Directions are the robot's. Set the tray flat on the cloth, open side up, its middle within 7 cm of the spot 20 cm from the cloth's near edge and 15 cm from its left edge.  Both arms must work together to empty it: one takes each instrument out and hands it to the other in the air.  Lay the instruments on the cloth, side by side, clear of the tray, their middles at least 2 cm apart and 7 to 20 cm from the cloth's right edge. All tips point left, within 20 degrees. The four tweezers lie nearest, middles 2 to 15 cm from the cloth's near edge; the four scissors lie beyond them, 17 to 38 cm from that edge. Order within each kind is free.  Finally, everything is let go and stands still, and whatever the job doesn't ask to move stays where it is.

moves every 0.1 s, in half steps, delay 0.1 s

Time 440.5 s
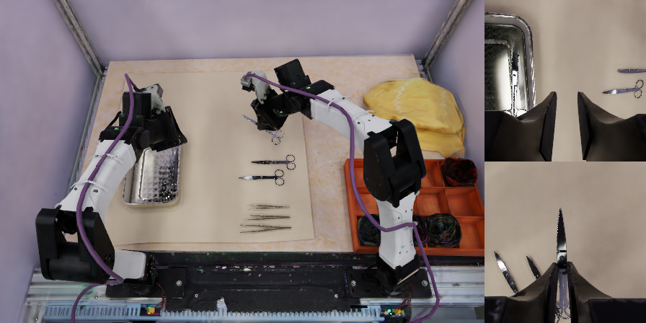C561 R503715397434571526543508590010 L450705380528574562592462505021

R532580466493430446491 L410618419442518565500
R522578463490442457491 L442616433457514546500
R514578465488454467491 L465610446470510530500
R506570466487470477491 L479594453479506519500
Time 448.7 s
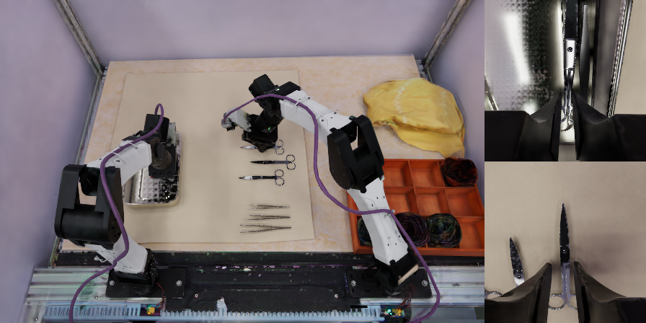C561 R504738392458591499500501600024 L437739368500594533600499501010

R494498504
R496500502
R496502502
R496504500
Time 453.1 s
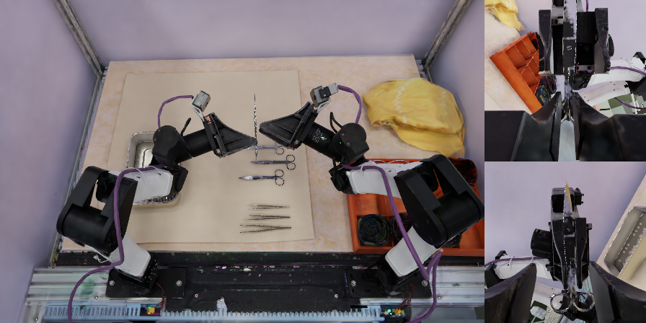C561 R504676371413478544498591542057 L501681364594486531500409458010

R482518527498512500500
R492522528496512498500
R499518526498512498500
R501516524498512498500
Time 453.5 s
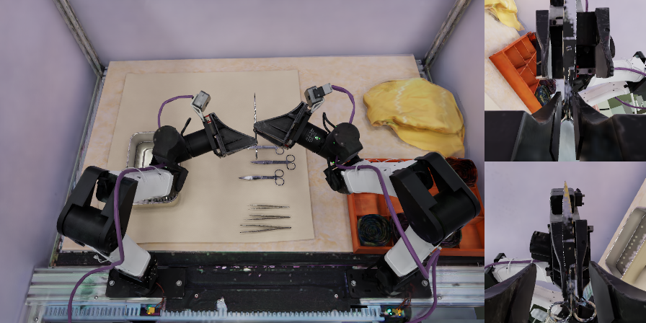C561 R501676371413478544498591541057 L501681364594486531500409458010

R503516522498512498500
R503518522498510500500
R503516520498510500500
R501514518500508500500
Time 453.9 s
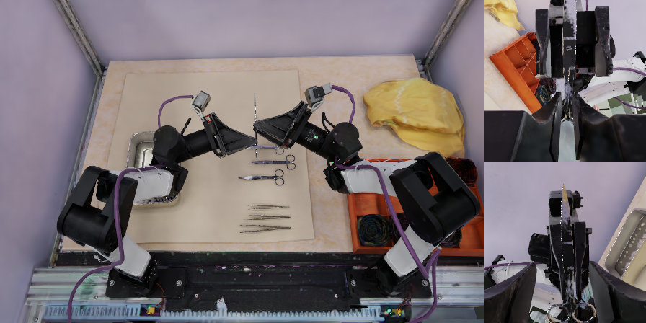C561 R501676372414478546499591541057 L501681364594486531500409458010

R501506512502506500500
R502498506
R502492502
R502492500
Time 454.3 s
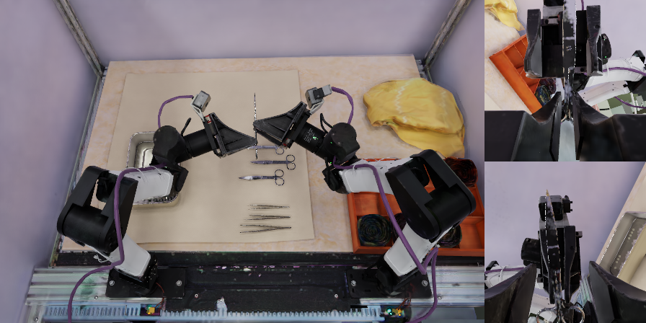C561 R501679374415480549501592540057 L501681364594486531500409458010

R500494498
hold
hold
hold
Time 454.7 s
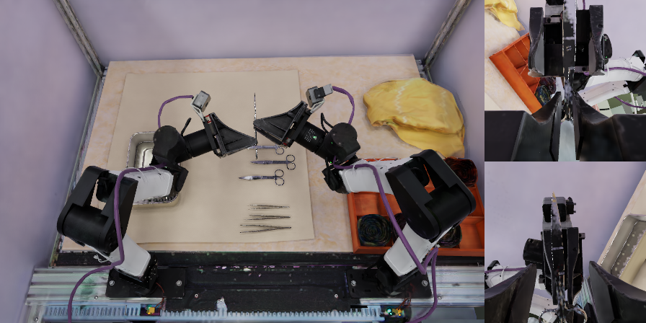C561 R501677374416478549500591541057 L501681364594486531500409458010

hold
R500502500498500500460
R500502500498500500460
R500502500498500500460
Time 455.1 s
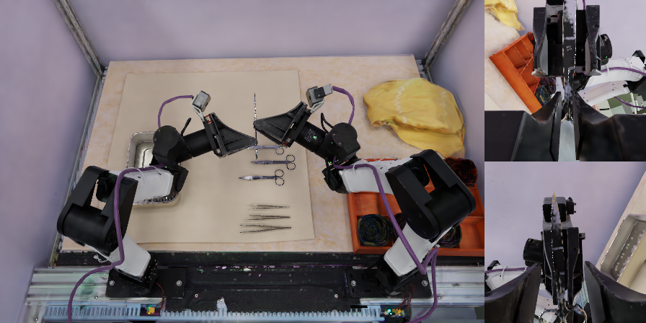C561 R501677374416478549500591541033 L501681364594486531500409458010

R500502500498500500480
R500502500498500500485
R500504500498500500489
R500504500498500500489
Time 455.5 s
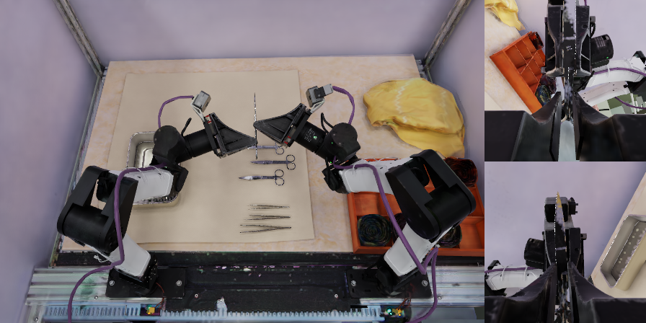C561 R501677374416478549500591542011 L501681364594487531501409459010

R500504500498500500489
R500504500
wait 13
L500498500500500500514
L500500500500500500512
L500498500500500500511
hold
R502492496
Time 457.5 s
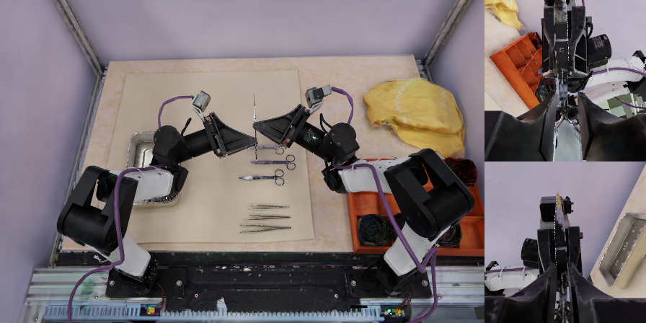C561 R501679374415479549501592540011 L501681364594487531501409459021

R502492496
R518496501504500498490 L480500499
R534498506504502494490 L460500500
R535518526511506475490 L425508520498488506500
R531538548516510457490 L394514540495476510500
R516556563526508437490 L380534565489456525500
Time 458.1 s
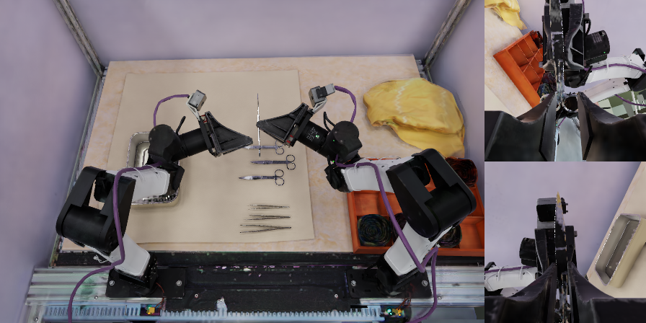C561 R504681377416483551506592540011 L496681366594487532502409458021

R502562572530504424490 L385556584482444539500
R498564576537496416490 L391580586473442555500
R500584574533492408490 L387594594468440564500
R508604569530484404490 L375604587464444574500
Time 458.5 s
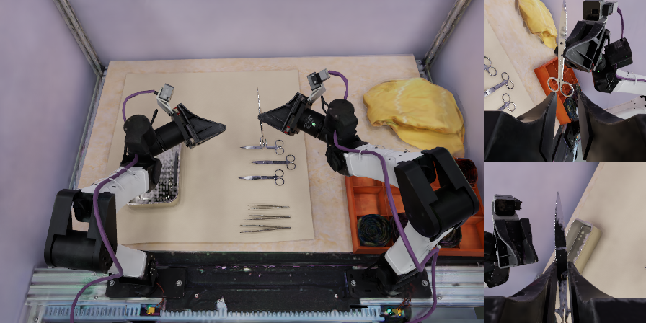C561 R504687388416503554535579550011 L479683377584502554526411463021

R515620561526478401490 L368616569457448580500
R523618549524468403490 L363620540451460585500
R530610544523462407490 L361620518445468587500
R534598536521454411490 L358624498439480589500
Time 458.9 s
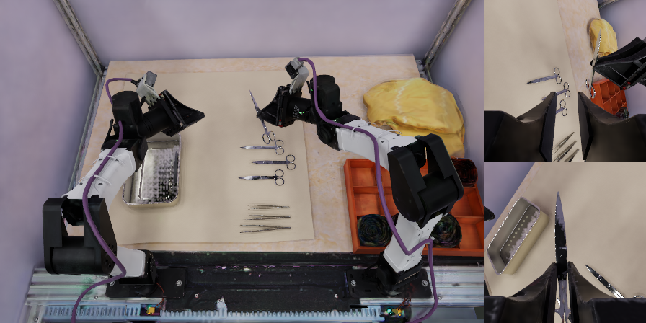C561 R504701398419532549559551563011 L462691391562534571562423483021

R538590528521446415490 L359630478431488586500
R541584520517438419490 L368634456425500584500
R545582511514432425490 L377630441423508580500
R548580503510426430490 L412636435430514566500
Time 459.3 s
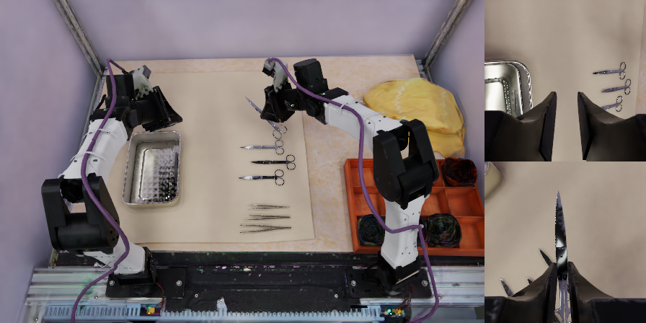C561 R506713406427558537556519580011 L445704394537570562587451503021

R550578493506420436490 L440642432439516555500
R545570487501420444490 L475630441456510536500
R541566480497422454490 L500612458471506522500
R528562472494436466490 L514586469481504511500
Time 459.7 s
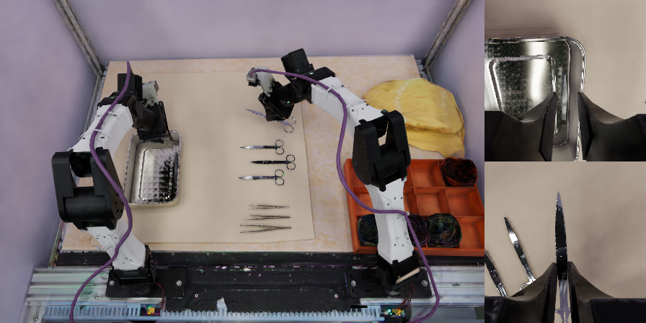C561 R510723410438576519530500595011 L437721389521589540597475506021

R516562467491446475490 L513566483490500507500
R506552466491464485490 L502544492494498504500
R493538474492476492490 L496532492496496504500
R493516480494486498490 L497526490494496502500
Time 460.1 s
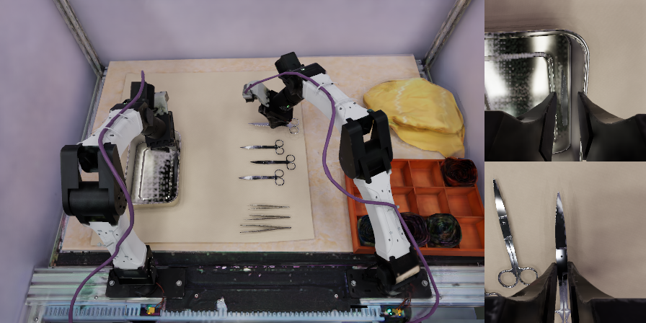C561 R513733409446584505509499600011 L440728387519591537598478504021

R491500485496490502490 L497526486492496502500
R491494487496492502490 L497526482492496502500
R493494488496494504490 L497526482490496501500
R493494488496494504490 L499524482492496502500
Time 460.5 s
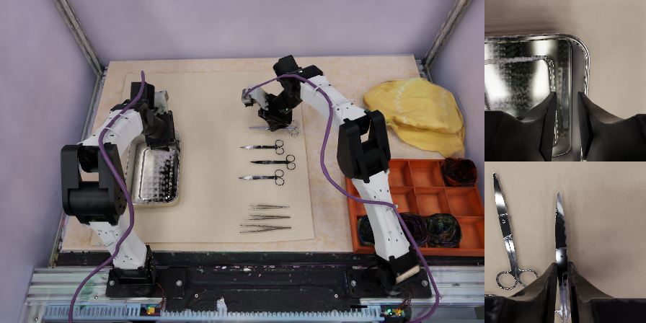C561 R513735408447585504506499600011 L439729387518591537598479504021

R493496486494494504490 L499514490494496500500
R495496488494494502490 L500506492
R493496488494494504490
R493498490496496504490
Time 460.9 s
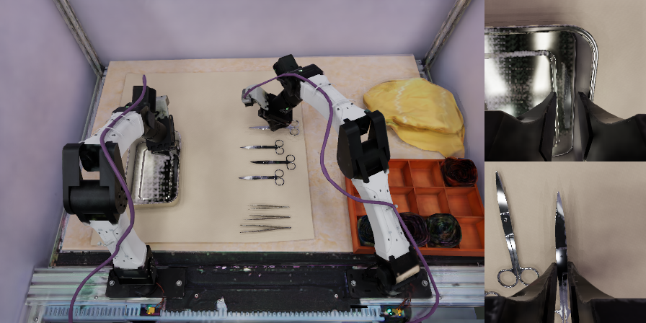C561 R513734408448585503505499600011 L439731386517592535598479506021

R495502490
R496502494
R498502496
hold
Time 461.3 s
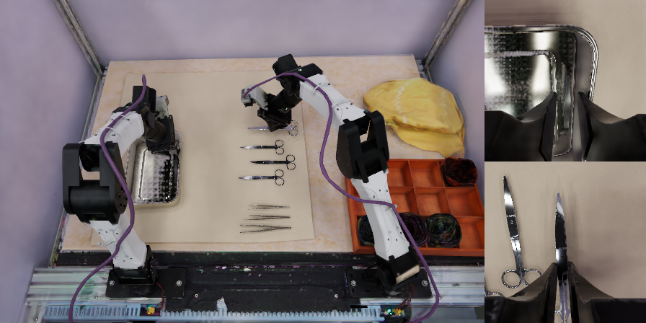C561 R512734407446584501503501600011 L439731386517592535598479507021

hold
R502504498
R502504500
R502504500
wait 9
R498508500 L500512498500500500494
R494514502 L500526498500500500494
R488518501 L500530498500500500495
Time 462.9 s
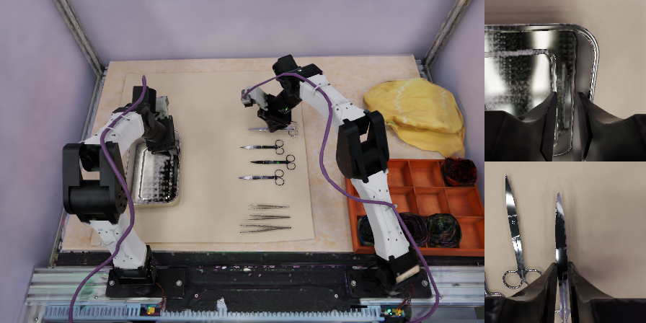C561 R512735406446584500503502600011 L439732385517592534598479507018

R484518505 L502526506
R482520505 L501522512
R482520505 L501524514
R488514505 L502522500
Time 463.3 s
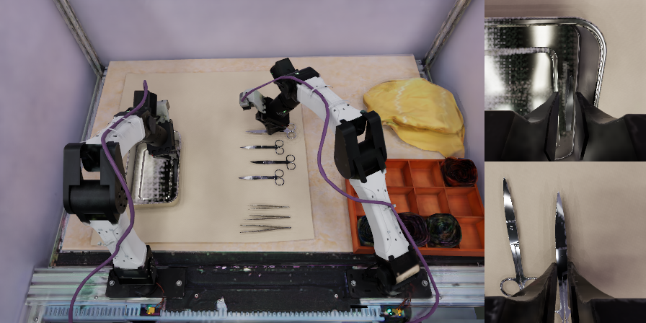C561 R510738406446584499502502600011 L439735384517592534598479507016

R492508506 L503520490
R496502504 L503514484
R496500504 L503506486
R498500504 L502496494506500500500
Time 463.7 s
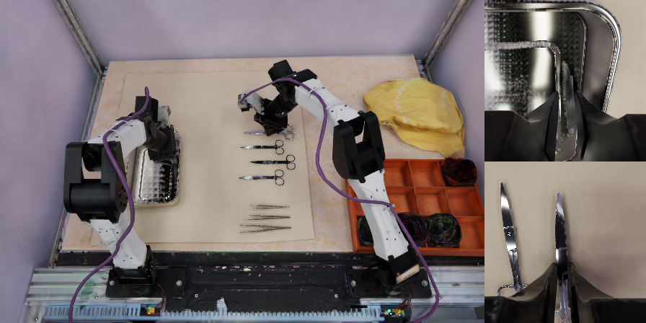C561 R509739406446584499502502600011 L439738381517593532598479507016

R498498504 L505496490
R498498504 L505496486
R498498504 L505496484
L505496488
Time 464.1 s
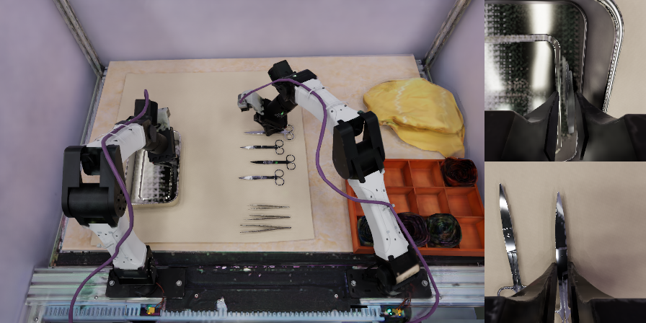C561 R509739406446584500503502600011 L439738380517592534598479507015

L504496494
L504496500
R502498504 L504496502
L504496502
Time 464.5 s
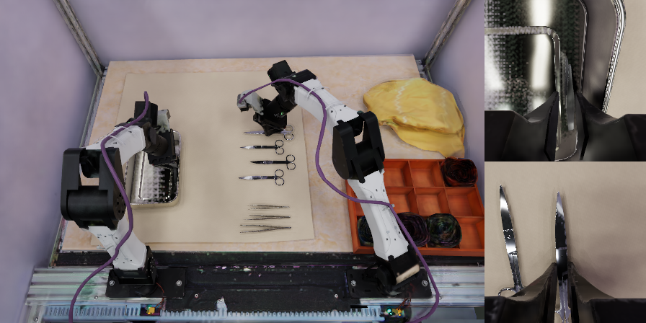C561 R509739406446584500503502600011 L440738378517593534598479507015

R502498502 L502496502
L500496502
L498496504
L498496504
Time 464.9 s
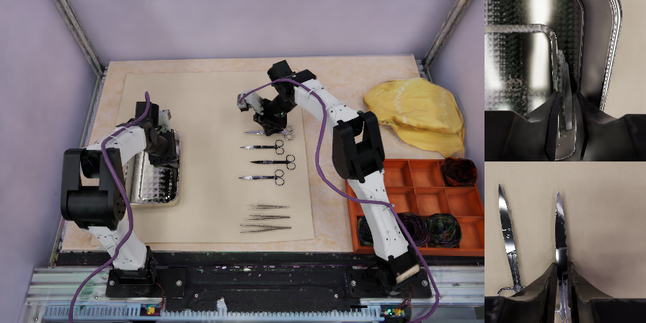C561 R509739406446584500503502600011 L440738378517593534598479507015

L498498504
L498498504
L498498504
L498498504
L500498504
L500498504
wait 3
R500498500500500500514 L500498502500500500485
R500498500500500500514 L500498502500500500485
R500498500500500500513 L500498502500500500492
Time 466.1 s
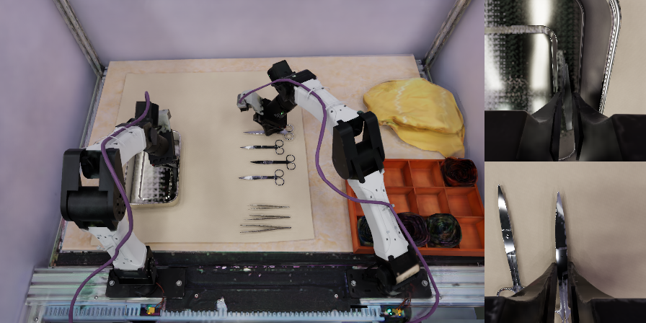C561 R509739407446584500503501600017 L440738378517592534598479507009

L500498502500500500493
L500498502500500500493
hold
hold
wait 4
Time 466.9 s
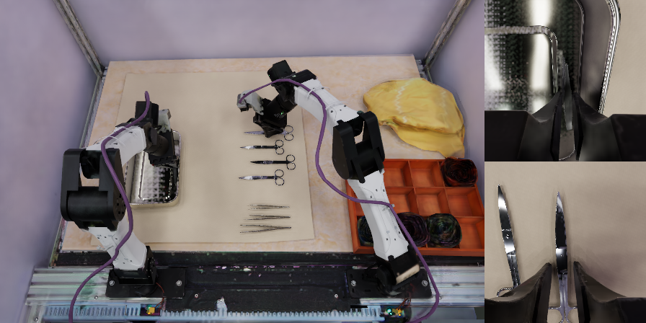C561 R509739407446584500503501600024 L440738379517592534598479507009

hold
hold
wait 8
R498476504504500502534 L496480498508500500493
R498456506508500504534 L492456498516498501493
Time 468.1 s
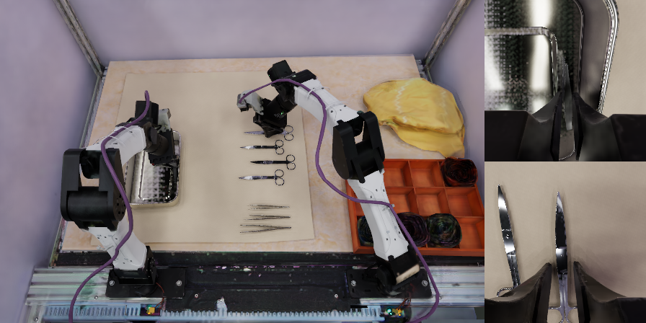C561 R509739407446584500503501600029 L440737379517592534598479507009

R501412510516500507524 L486410497522496499493
R507368516521500511500 L484376493526496499493
R510350509517522525500 L514376499531492480493
R510352499510542537500 L541386514536488460493
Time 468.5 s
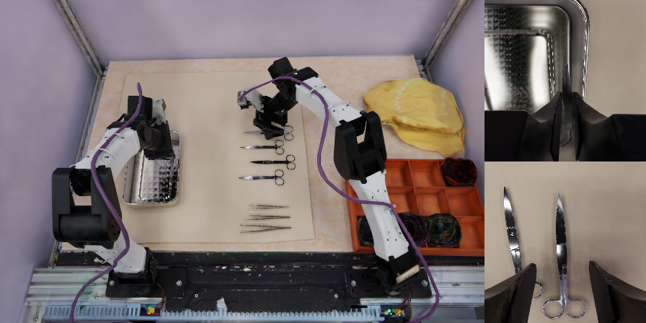C561 R509733407445583503503499600057 L440723380517587546598478504009

R507382486497560552500 L577414524537490440493
R499412486489568561500 L598434530540494426493
R485430487484568571500 L613446524539502418493
R477434487480566577500 L621436523541508412493
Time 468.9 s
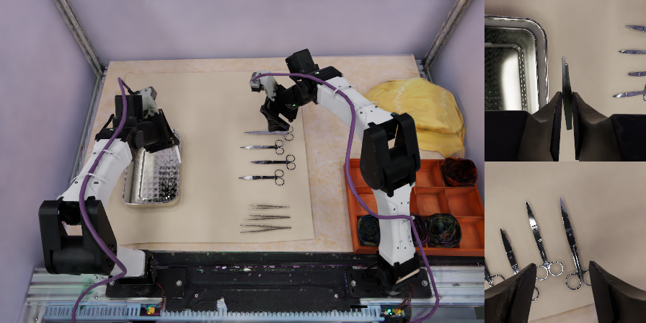C561 R512717402434573518529503596057 L447710381532572562590456505009

R477420479477558583500 L629412517543518410493
R479400477479554589500 L634394510547528409493
R484386469479546593500 L633382493545538410493
R488380457477540595500 L627378477543546414493
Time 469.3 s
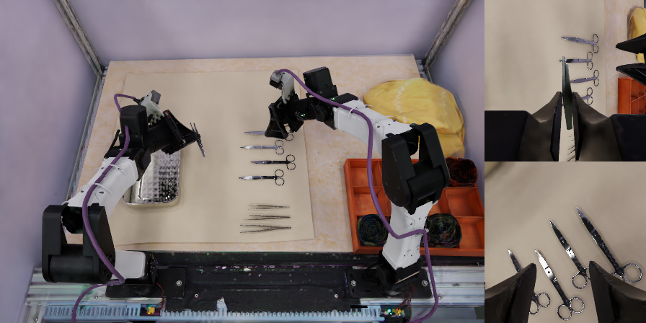C561 R512714394422555530552531580057 L463703383557545569566425494009

R493378442472528597500 L623378457537558420493
R500378428468520598500 L620388439532566426493
R509376410466510596500 L612404424526570437493
R514374397464500596500 L607416414523568447493
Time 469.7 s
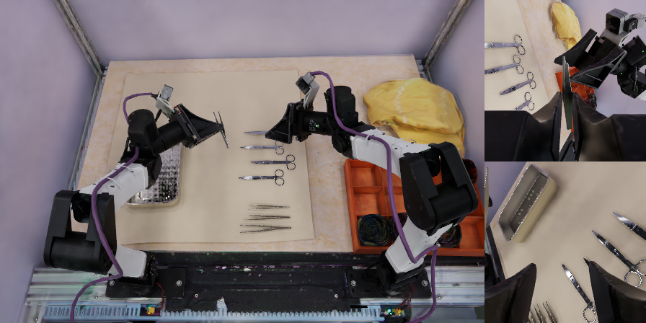C561 R512703384411528537546565561057 L480689380581509558530409472009

R514376389467490588500 L596434423520554463493
R515380385471484581500 L588450437517540475493
R493400407481484561500 L566466460515524485493
R474418428489488545500 L549476481513512491493
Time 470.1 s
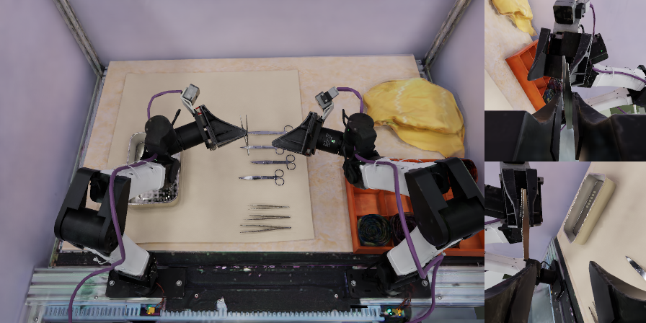C561 R514692369406501534516589542057 L496681370593491535505407463009

R470438456500492528500 L526486495510504495493
R476462471503496518500 L512494503508500496493
R491480489503504510500 L506498504506498496493
R494488500504508508500 L504500506506498496493
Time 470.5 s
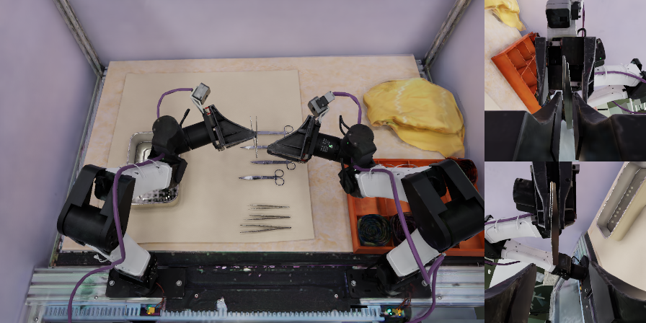C561 R509685361404490527501592539057 L500679368595489530502408461009

R488492501504508506500 L504500504506498496493
R484492501506506504500 L504500504
R480494501506506504500 L504498502
R478496505506506504500
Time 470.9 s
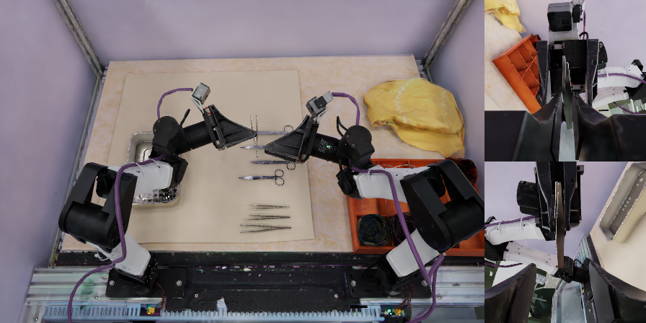C561 R507684360405489528500592539057 L500679368594487531501409459009

R473496509506508504500
R469496512506508502500
R473492516508508502500
R477490519508508502500 L500504500
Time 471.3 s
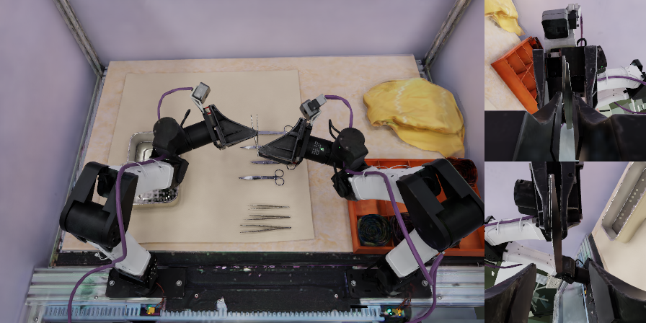C561 R503684359404489527500593538057 L501678368594486531500410457009

R487496519506508502500 L500506500
R493500518506508502500 L500504500
R495502514506508502500
R497498514506508502500
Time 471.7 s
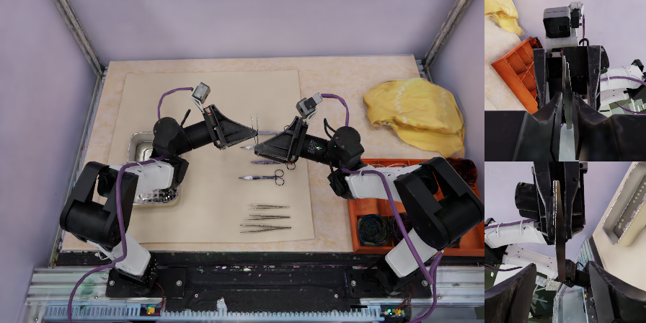C561 R501684360405488528500592538057 L501679368594486531500410457009

R497496512506506502500
R497496512506506502500
R497496510508504502500
R498494506508504502500
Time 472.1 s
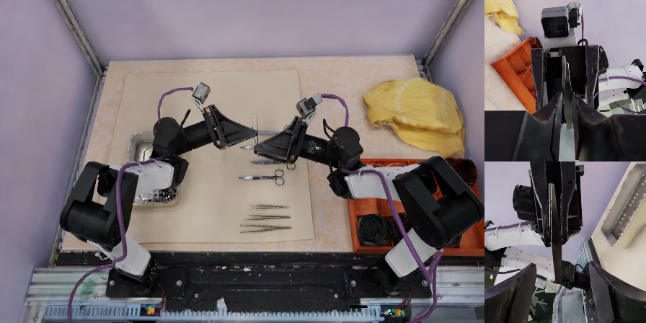C561 R501684361405489529501593538057 L501679368594486531500410457009

R500490504508502502500
R500490500
R500492500
R500496498
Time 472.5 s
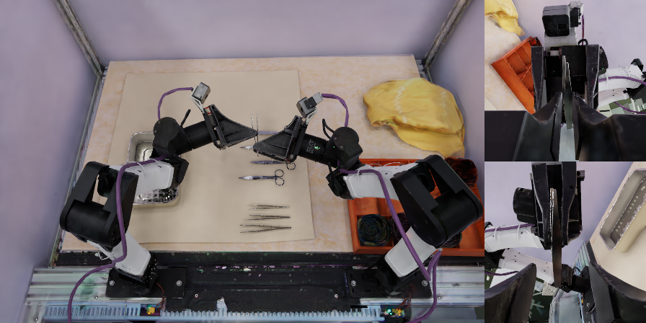C561 R501684362406487530500591541057 L501679368594486531500410457009

hold
hold
hold
R500500498498500500460
R500500498498500500460
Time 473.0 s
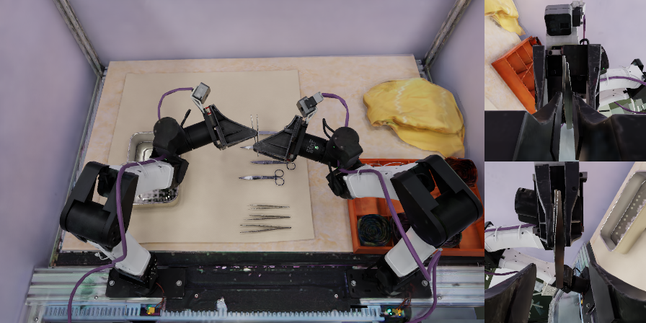C561 R501683362406486530500591541057 L501679369594486531500409458009

R502500498498500500460
R502500498498500500480
R502500500498500500485
R502504500498500498491
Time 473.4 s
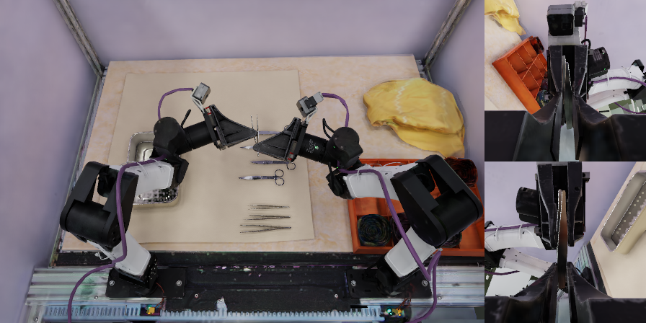C561 R501683361406486530500591542009 L501679369594486531501409458009

R502504500498500498491
R502504500498500498491
hold
hold
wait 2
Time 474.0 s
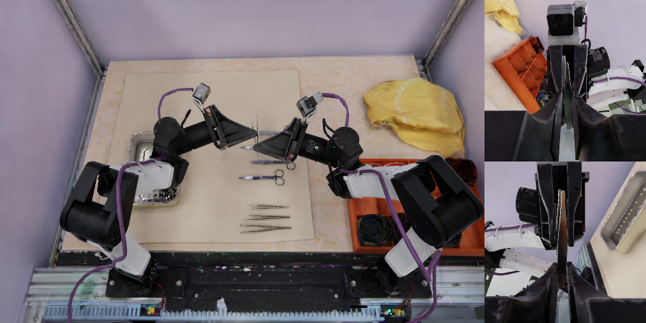C561 R501683361406486530500591541009 L501679369594486531501409459009

hold
hold
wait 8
L498500500500500500533
L500500500500500500533
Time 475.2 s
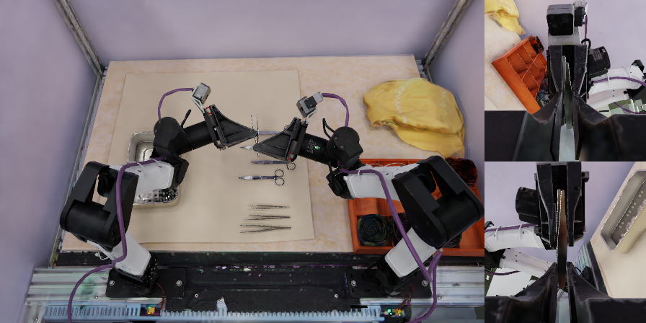C561 R501683361406487530500591541009 L501679369594486531501409459010

L500500500500500500528
R500496498
R500492498
R500492500
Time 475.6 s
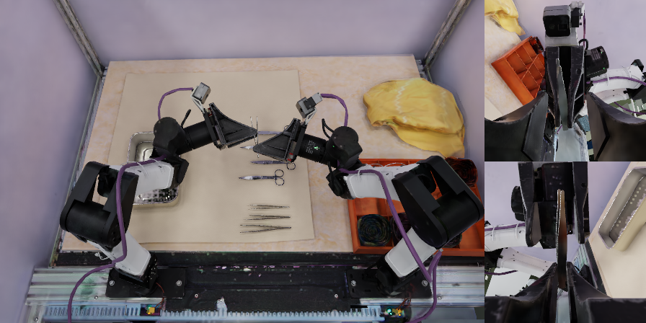C561 R501684361405488530502591540009 L501679368594486531500409458041

R500492500
R518496501502502500492 L480502501
R534500502504502498492 L460502500
R534524506511506481492 L423506510506488508500
R529546512518512463492 L395508520511476515500
R512572509525510441492 L386510530520462531500
R502596508528508427492 L396520536525454546500
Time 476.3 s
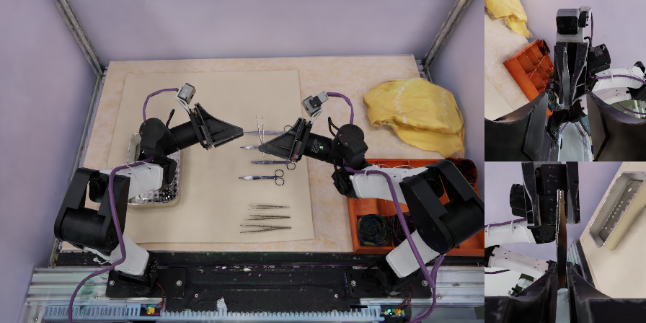C561 R504686362405494532510588546009 L490679371592488537506410456041

R499608510529502415492 L404542535523452561500
R500610508531496412492 L404564537516450573500
R510604501533486410492 L394580536509452583500
R520600493533480410492 L388580532505456588500
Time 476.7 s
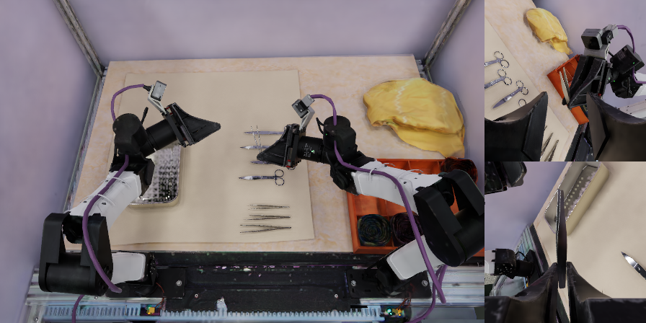C561 R503698363408522533538572558009 L476678374583501556537424446041

R527592484531472412492 L381578515501466594500
R531588480531464412492 L380580499496472598500
R538586474527456413492 L377578479488484601500
R542590470523452413492 L378576463484494603500
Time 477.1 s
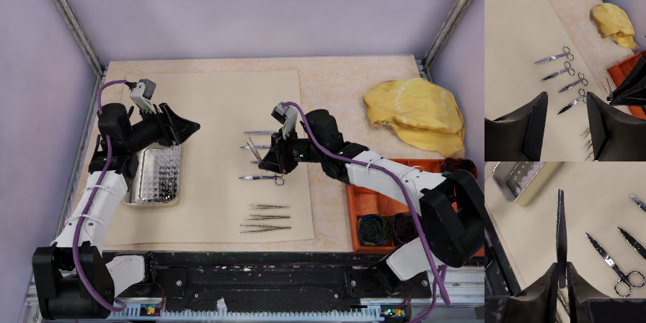C561 R504708361418549528551543575009 L460684378565527571572449453041

R550586465519446417492 L387568451480502597500
R552578461517442419492 L395562444477510589500
R554568463514438425492 L413554441476514575500
R554560463512434427492 L425542446476516563500
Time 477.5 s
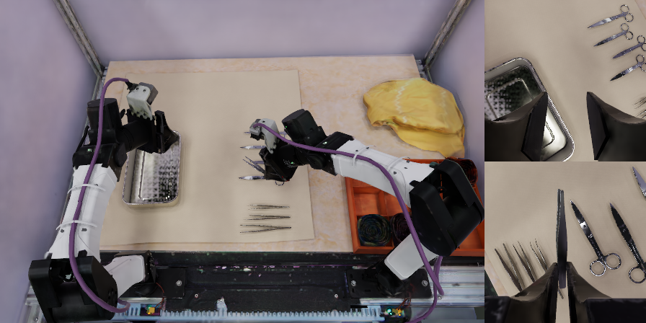C561 R507717358432571519544518588009 L447689375549551571587479456041

R554556463508434434492 L444536457479514547500
R554554465504438438492 L458534466482510533500
R550556469501448450492 L471528476485506521500
R544560474498458460492 L481518485489504513500
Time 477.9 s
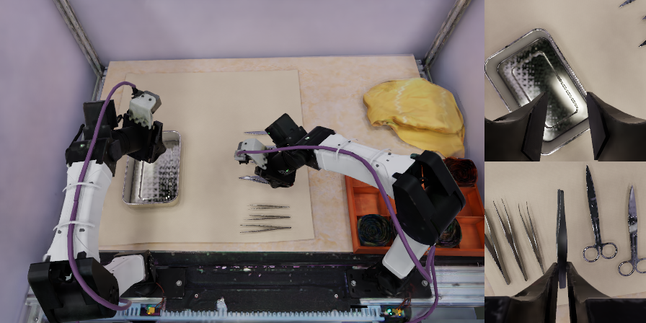C561 R512725354454589506515501599009 L439694369538567564587498451041

R533554482497472474492 L486512491492502508500
R523548487497484482492 L488508493494502506500
R519536487495492488492 L490506495494500504500
R517530487495496490492 L490506495494500504500
